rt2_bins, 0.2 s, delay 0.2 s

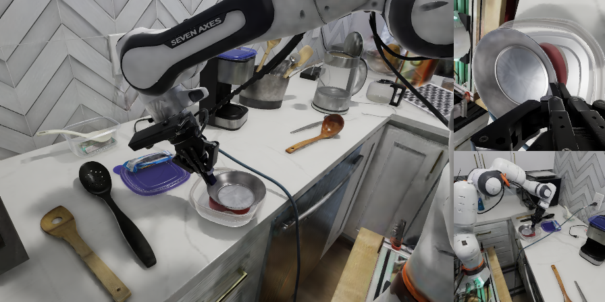R 470 99 70, -53 -12 -84, 82 18 -54, 4. Camera 152 509 476, 47 -70 -53, -80 -59 6

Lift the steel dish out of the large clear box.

0 128 126 145 128 128 129 255
